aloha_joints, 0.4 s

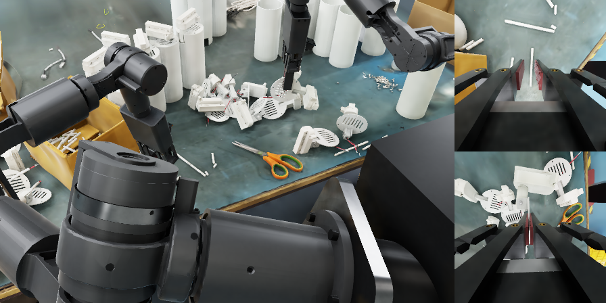R joints -24 99 120 -58 -17 112 119, 588 -130 149, 4 -1 -100, -94 33 -4, 1. L joints 29 51 -36 -92 -73 79 -8, 503 252 58, 10 -17 -98, -86 -52 0, 21. Camera -212 421 817, 65 -30 -69, -42 -91 0
[0.507, 0.882, -0.631, -1.608, -1.270, 1.383, -0.142, 0.24, -0.413, 1.726, 2.092, -1.005, -0.296, 1.955, 2.074, 0.02]

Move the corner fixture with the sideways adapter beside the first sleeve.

[0.507, 0.882, -0.631, -1.608, -1.270, 1.383, -0.142, 0.25, -0.439, 1.719, 2.088, -1.082, -0.290, 2.001, 2.022, 0.00]
